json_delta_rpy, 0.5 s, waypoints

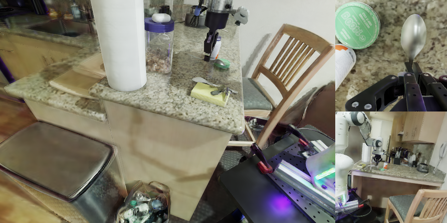R 509 171 52, 1 0 -100, -61 79 -1, 6. Camera 31 620 311, 65 -38 -66, -46 -88 6

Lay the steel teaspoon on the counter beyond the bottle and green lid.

{"arm": {"position": {"x": -1.1, "y": -0.1, "z": 7.5}, "rotation": {"roll": 0.3, "pitch": 1.0, "yaw": 0.4}, "grip": 0.00}}
